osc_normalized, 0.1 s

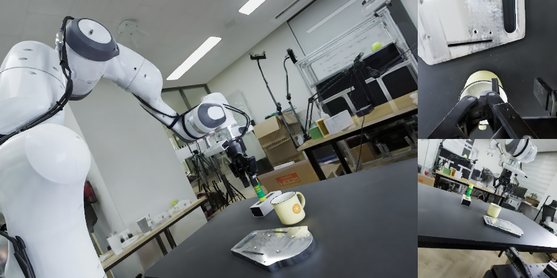R 607 93 177, -4 3 -100, 27 96 2, 43. Camera -59 -473 335, 71 70 6, 65 -62 -44

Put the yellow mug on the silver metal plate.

[0.038, -0.028, 0.002, -0.001, 0.003, -0.006, 0.00]
